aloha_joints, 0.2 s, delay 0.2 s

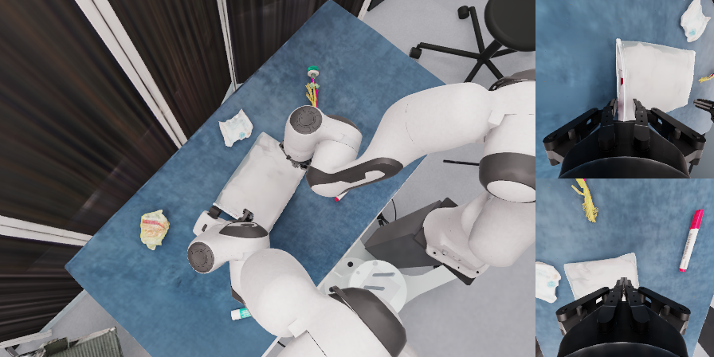R joints 7 14 12 -138 -6 152 67, 469 -87 78, 0 0 -100, -100 -2 0, 1. L joints 1 16 -9 -142 -56 154 -10, 460 148 47, 5 -41 -91, 15 -90 42, 33. Camera 303 217 1210, 17 -18 -97, -74 -67 0
[0.021, 0.282, -0.156, -2.478, -0.979, 2.685, -0.172, 0.39, 0.116, 0.244, 0.204, -2.410, -0.101, 2.645, 1.169, 0.02]

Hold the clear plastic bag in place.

[0.026, 0.347, -0.173, -2.442, -1.013, 2.710, -0.110, 0.35, 0.115, 0.239, 0.204, -2.415, -0.100, 2.645, 1.167, 0.00]
